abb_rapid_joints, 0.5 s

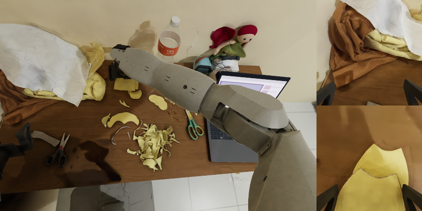R joints -62 -34 89 76 -127 -35 -55, 669 -126 43, 24 0 -97, 0 -100 0, 83. L joints -32 3 3 -126 4 27 0, 439 248 130, 92 1 -39, 1 -100 -1, 89. Camera 274 -135 693, 33 -19 -92, -13 -98 15
T_ROB_R: MoveAbsJ [-62.4,-33.6,88.6,76.0,-126.9,-35.2,-54.7], vmax, fine, tool0;
T_ROB_R: g_MoveTo 83.3;
T_ROB_L: MoveAbsJ [-31.8,2.6,3.0,-125.8,3.6,27.2,-0.1], vmax, fine, tool0;
T_ROB_L: g_MoveTo 89.3;

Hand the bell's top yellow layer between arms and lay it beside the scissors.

T_ROB_R: MoveAbsJ [-62.6,-35.6,88.1,80.8,-128.7,-33.4,-57.9], vmax, fine, tool0;
T_ROB_R: g_MoveTo 77.9;
T_ROB_L: MoveAbsJ [-31.6,2.6,3.0,-125.9,3.6,27.5,-0.1], vmax, fine, tool0;
T_ROB_L: g_MoveTo 89.9;
